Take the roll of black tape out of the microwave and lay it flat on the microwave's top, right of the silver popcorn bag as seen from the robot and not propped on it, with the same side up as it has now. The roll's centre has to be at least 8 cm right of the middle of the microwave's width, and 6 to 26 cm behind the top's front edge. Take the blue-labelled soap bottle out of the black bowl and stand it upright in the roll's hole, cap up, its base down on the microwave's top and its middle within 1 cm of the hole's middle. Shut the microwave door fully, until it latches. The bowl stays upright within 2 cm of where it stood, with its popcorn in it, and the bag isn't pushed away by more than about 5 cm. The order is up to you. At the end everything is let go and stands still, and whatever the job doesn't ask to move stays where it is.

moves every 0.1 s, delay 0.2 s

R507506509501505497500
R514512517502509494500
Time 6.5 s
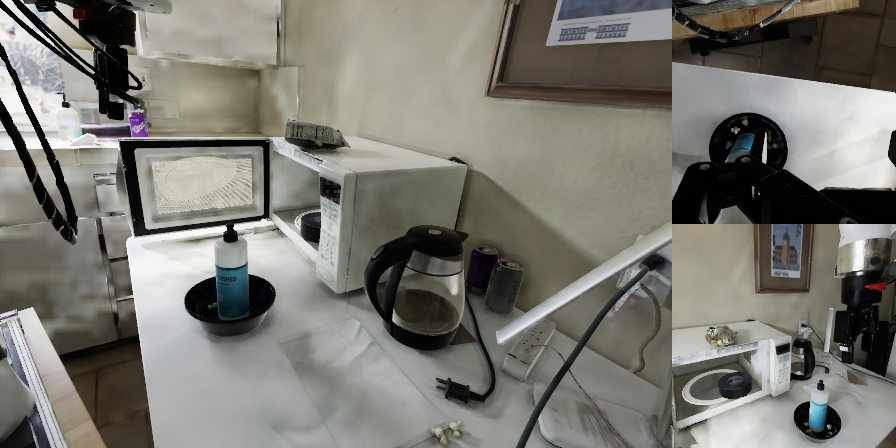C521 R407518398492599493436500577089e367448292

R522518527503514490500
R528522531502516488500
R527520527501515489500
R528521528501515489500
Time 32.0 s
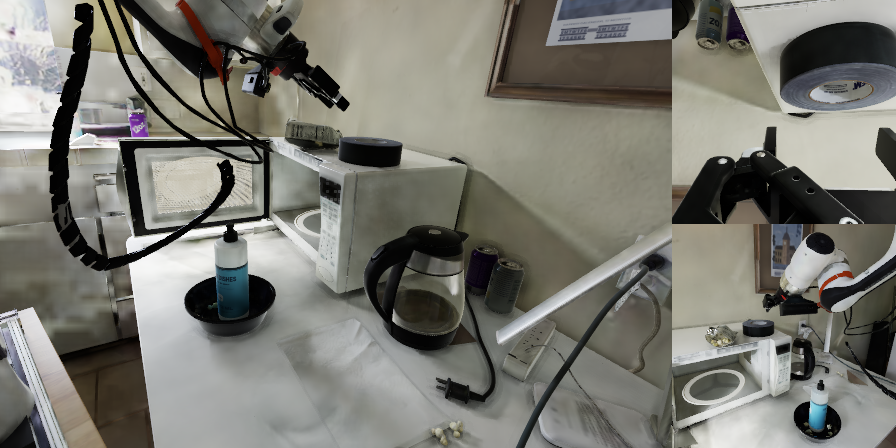C521 R501507445574559532461499592075e395437331

R463505523496493502492
R472504517497495502500
R471504517497495502495
R470504518497494502495
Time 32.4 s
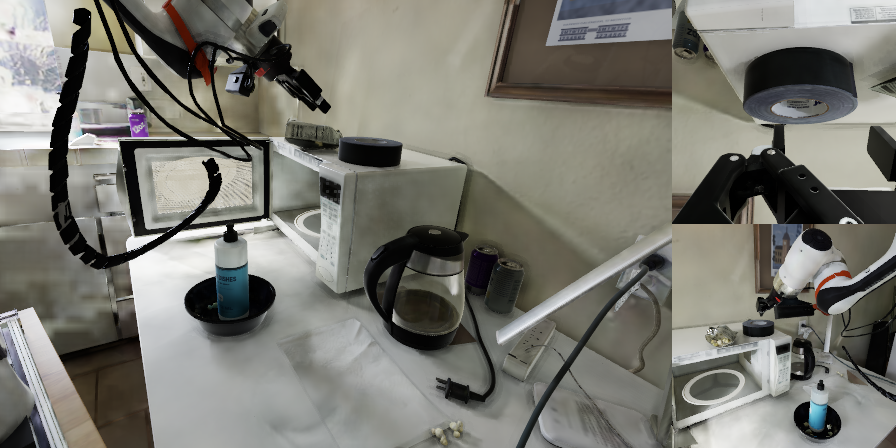C521 R491509452570562535455500589065e393437331

R465505522497493502495
R473503517498494502500
R472504519497494502495
R471505520497494502495
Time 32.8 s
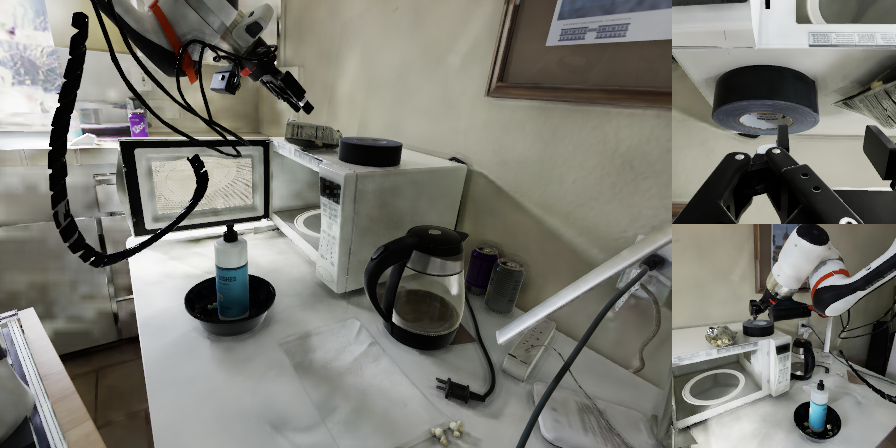C521 R481510457566564538449501586059e393437331

R466506524497493502500
R473505521497494502500
R473505523497494502495
R472506526497493503495
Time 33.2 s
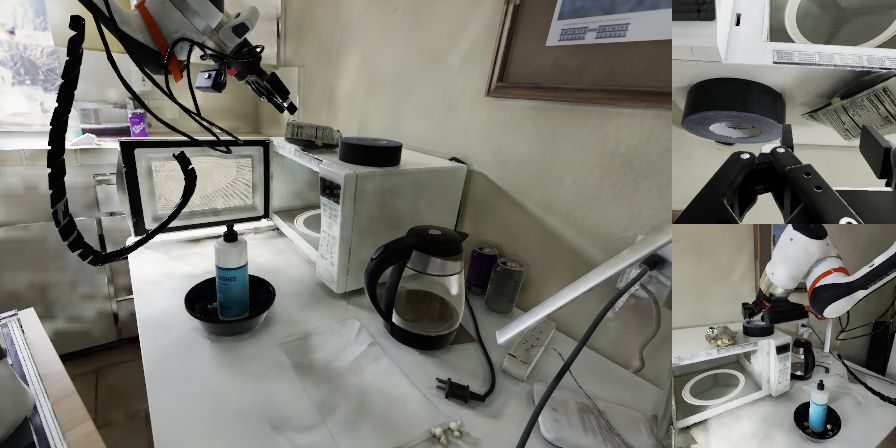C521 R471512462563567540444503583054e392437332

R468507530497493503500
R476505527498494503500
R475505529498494503494
R473505531497493503494
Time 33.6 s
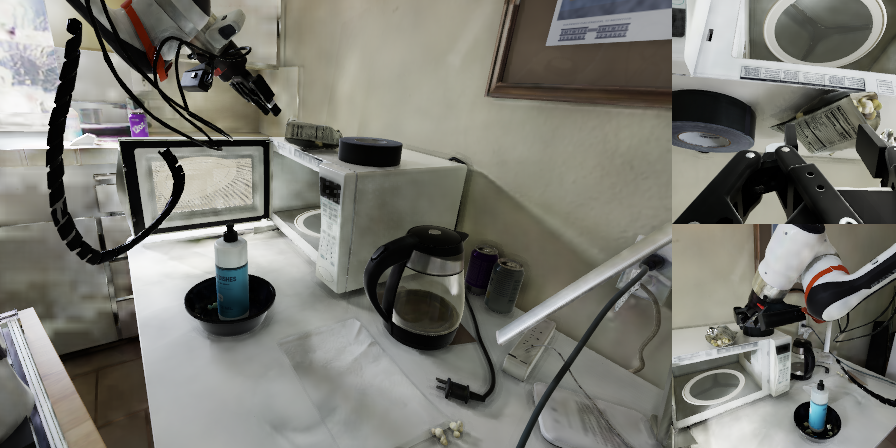C521 R461514467559569542439504579049e392438332

R468506535497493504495
R476504530498494503500
R475504531498494503495
R473505532497493503495
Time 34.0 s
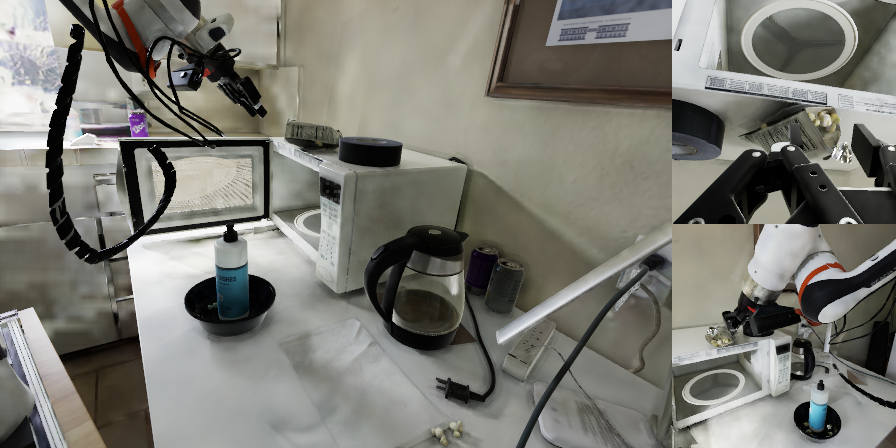C521 R451515473554572543434504575043e393438335

R468506535497493504500
R475504531498494503500
R474504532498494503495
R473505533497493504495
